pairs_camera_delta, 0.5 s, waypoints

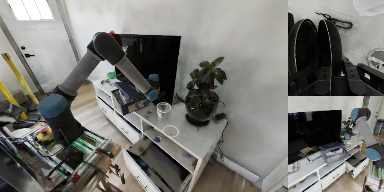R 121 80 1070, 15 79 59, -74 49 -46, 15. Camera 1200, -5 -85 -52

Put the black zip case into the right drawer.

position x=-6 y=-134 z=-85 rotation rx=+4.6 ry=+2.3 rz=-4.2 grip=-15
